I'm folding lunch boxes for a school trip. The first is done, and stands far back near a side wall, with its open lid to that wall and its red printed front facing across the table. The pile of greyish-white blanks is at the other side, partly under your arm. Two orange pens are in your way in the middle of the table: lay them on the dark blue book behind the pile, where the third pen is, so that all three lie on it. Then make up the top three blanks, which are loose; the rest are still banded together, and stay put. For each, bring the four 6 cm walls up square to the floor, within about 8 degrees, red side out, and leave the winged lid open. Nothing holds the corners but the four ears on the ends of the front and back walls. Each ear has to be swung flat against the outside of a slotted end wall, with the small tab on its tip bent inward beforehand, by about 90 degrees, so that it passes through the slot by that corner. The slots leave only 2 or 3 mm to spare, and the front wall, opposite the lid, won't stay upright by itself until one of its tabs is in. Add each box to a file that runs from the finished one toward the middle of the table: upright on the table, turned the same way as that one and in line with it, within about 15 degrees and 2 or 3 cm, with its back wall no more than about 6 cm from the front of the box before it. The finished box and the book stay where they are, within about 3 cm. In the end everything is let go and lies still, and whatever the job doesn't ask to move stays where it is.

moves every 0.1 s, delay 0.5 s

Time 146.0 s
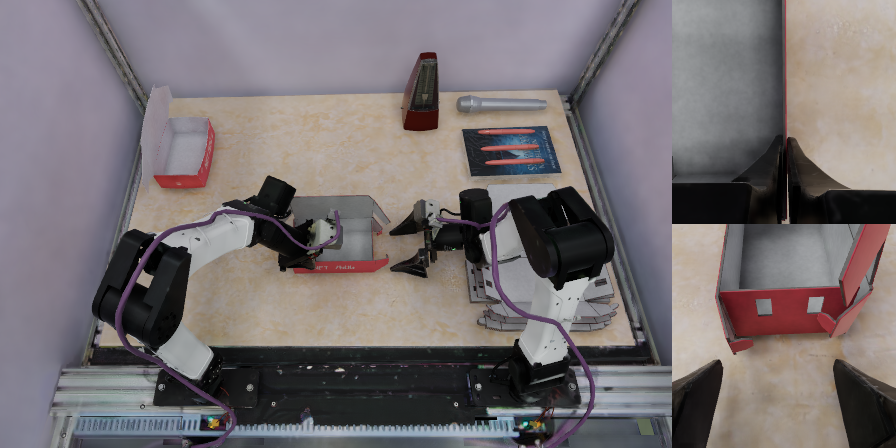C561 R521736364402520505505500600085 L479733355563578497498498400002

R490503504500498499500
R491503504
R490504504
R490506502499498499500
R492507501
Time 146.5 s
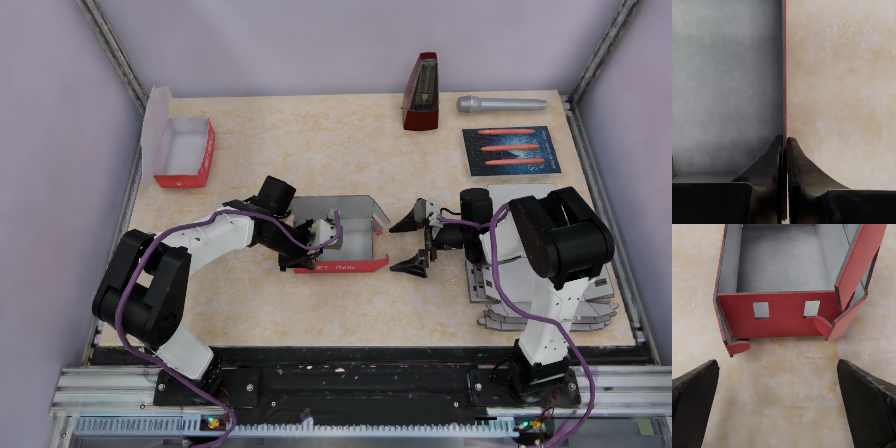C561 R521735365402519506506499600088 L480733355563578497498498400002

R493506503
R496504505
R496504505
R496504504
R497505504
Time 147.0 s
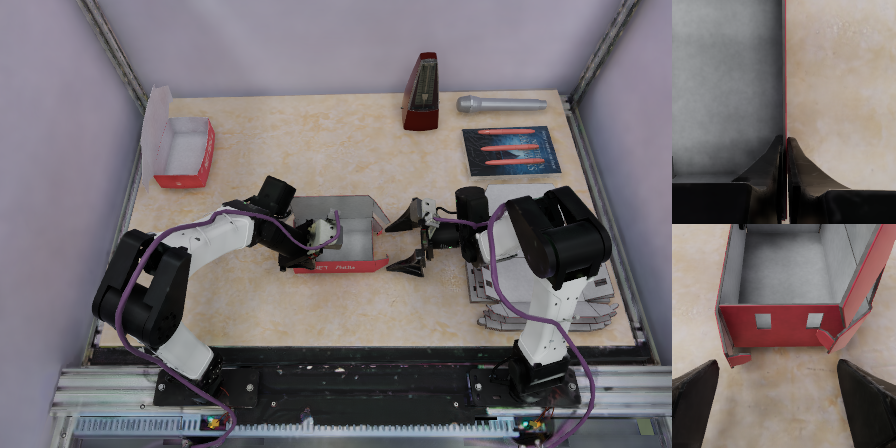C561 R519735365402519503503498600088 L480733355563578497498498400002

R497505503
R499504502
R499503501
R500501500
hold
